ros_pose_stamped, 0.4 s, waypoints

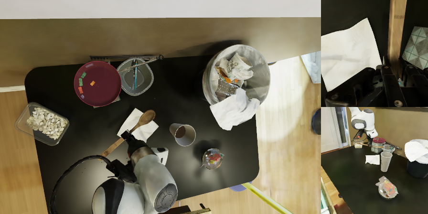R 608 124 155, 29 25 -93, 75 55 38, 16. Camera 760 121 840, -6 -20 -98, -5 -98 21
pose: {position: {x: 0.6084, y: 0.1237, z: 0.1553}, orientation: {x: 0.440, y: 0.877, z: 0.178, w: 0.075}}
gripper: {position: 0.0162}

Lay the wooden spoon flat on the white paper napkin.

pose: {position: {x: 0.5755, y: 0.1037, z: 0.0734}, orientation: {x: 0.432, y: 0.881, z: 0.172, w: 0.089}}
gripper: {position: 0.0002}
